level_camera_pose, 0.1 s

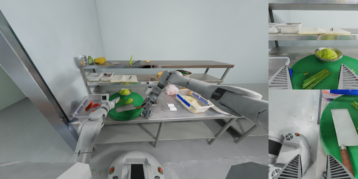R 85 490 513, -49 86 -9, -17 0 99, 61. L -209 449 609, -1 27 96, 100 -2 1, 119. Base. Camera 664, 0 50 87, 100 -1 0
R521623378451586491483500599061 L448612402499527596600498501119 B500500500

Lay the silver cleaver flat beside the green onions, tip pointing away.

R521623378451587491483500599062 B510501500
